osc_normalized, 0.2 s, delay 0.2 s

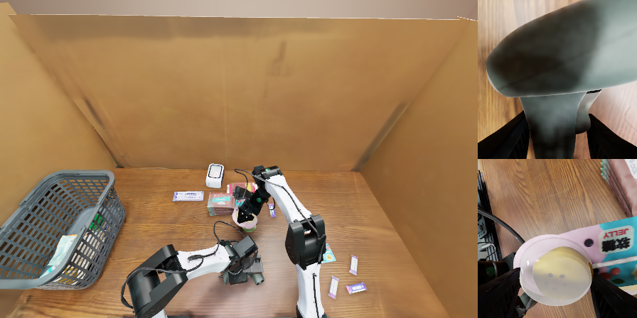R 349 -36 179, -23 52 -82, 82 -35 -45, 66. L 175 -29 27, 4 -20 -98, -99 -15 -1, 50. Camera -45 -14 913, 71 0 -71, 1 -100 1

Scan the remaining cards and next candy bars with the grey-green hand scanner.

[0.000, 0.000, 0.000, 0.000, 0.000, 0.000, -0.21, 0.029, -0.034, 0.150, -0.045, -0.025, 0.007, 0.14]
